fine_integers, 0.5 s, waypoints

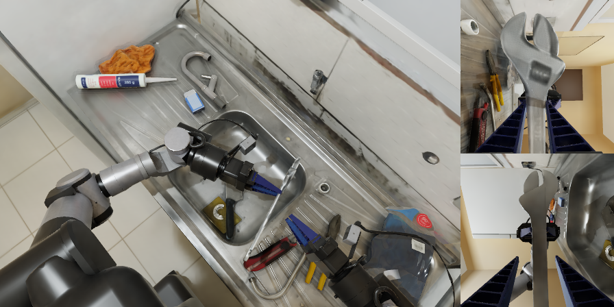R 389 22 161, 8 100 0, 0 0 -100, 54. L 414 94 156, 44 -90 -1, 0 -1 100, 30. Camera 197 30 925, 24 27 -93, 75 -67 0
38930,2214,16061,-15696,626,-704,5426,41364,9447,15626,15552,3566,3613,2967

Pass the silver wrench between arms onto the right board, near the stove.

39691,7611,15858,-15700,637,-681,5384,41463,9383,15965,15486,3535,3628,0
